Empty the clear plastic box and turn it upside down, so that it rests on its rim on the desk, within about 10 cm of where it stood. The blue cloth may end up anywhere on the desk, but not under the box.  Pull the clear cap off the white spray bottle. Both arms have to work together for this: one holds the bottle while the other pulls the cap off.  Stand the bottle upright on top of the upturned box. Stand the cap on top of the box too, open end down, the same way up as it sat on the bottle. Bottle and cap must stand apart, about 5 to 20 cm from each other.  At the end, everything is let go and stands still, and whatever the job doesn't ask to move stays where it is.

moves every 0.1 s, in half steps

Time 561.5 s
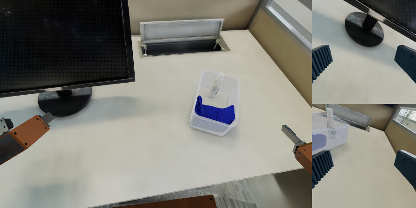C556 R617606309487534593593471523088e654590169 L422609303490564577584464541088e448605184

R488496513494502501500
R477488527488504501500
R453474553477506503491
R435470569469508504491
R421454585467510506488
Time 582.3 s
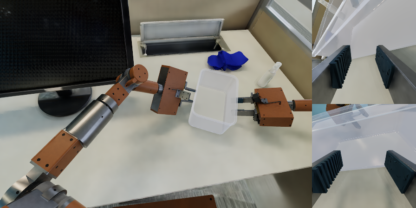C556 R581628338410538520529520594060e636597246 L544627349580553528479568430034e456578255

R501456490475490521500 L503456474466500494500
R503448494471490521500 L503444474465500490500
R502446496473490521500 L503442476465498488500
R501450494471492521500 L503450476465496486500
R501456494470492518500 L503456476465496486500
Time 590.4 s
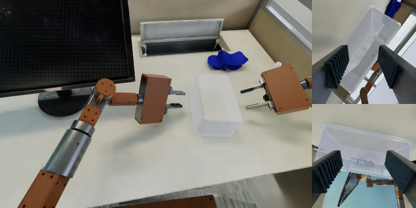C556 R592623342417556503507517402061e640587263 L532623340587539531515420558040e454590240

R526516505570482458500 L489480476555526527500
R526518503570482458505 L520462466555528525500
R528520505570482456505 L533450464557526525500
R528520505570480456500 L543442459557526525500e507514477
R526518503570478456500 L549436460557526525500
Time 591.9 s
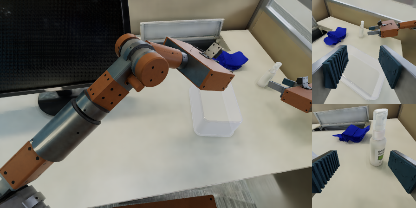C556 R631618362468537587595507532070e667594221 L552578337579548539549488414043e447579256

R551528508526508485500 L505468527525512513500
R509550507502502496500 L504480519517508510500
R497528508 L501490510507504505500
R498508502
hold
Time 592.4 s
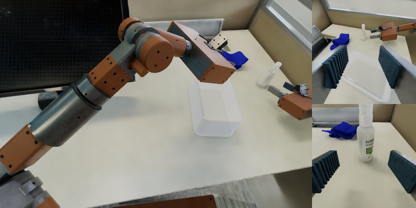C556 R635625363471533590595501530070e667594219 L553575339578548539545499411043e446574260

hold
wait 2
R498506520
R493512539
R485516559502500500495
R479520570502500500495
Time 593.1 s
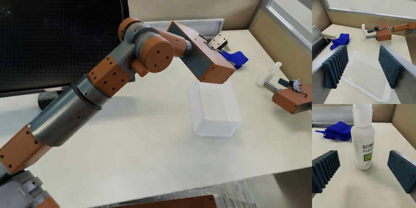C556 R633628372472533590595500530068e663595227 L553575340578548539545499411043e446574260

R479516560500500500492
R484512548500500500494
R491506525500500500461
R495500507500500502462
R500500502500500500472
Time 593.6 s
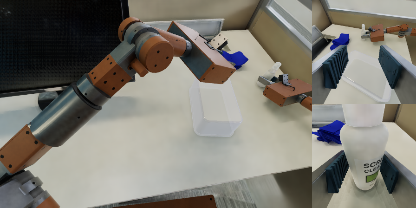C556 R630630380471532590595501530040e656596236 L553575340578548539545499411043e446574260

R500500500500500500484
R500500500500500500490
R500500500500500500490
R500500500500500500490
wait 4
R494482497
R489462495
R483430492
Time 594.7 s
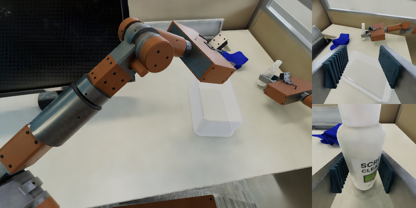C556 R628625379471533590595501530036e660595235 L553575340578548539545499411043e446574260

R477406489
R468392484502498500490
R458390479502494500490
R428426465502476500490
R403458454502460500490
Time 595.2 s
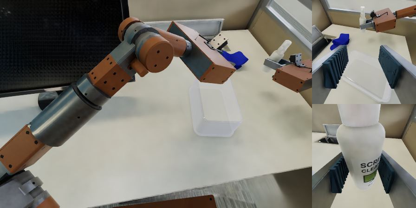C556 R614601372460532586591501542036e663593235 L553575340578548539545499411043e446574260

R396488447500452498490
R394498447500448500490
R394504447500448500490
R391502449500448500490
R391502449500448500490
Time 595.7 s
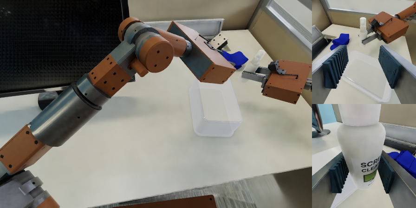C556 R585602357424533556560501580036e665590242 L553575340578548539545499411043e446574260

R391500449500450502490
R395498451500452502490e449500552
R401498454502454500490
R427496467502468502490
R450496478500478502490
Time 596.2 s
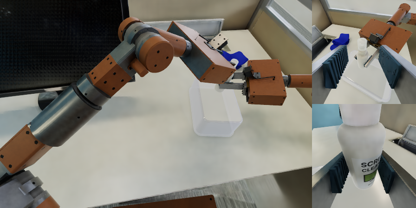C556 R561602345408532523525502597036e654589254 L553575340578548539545499411043e446574260

R475500489500488500490
R494498501
R500500500
hold
hold
L509512507
